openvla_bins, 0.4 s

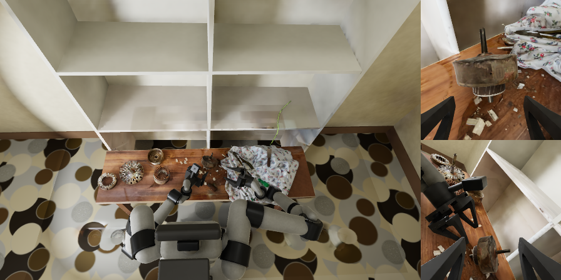R 86 168 1226, -91 -32 27, 32 -95 -8, 53. L -48 171 1372, 54 -45 71, 81 51 -30, 68. Camera 1342, 1 -51 -86

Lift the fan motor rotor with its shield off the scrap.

129 129 128 127 129 128 152 131 129 130 128 128 127 196
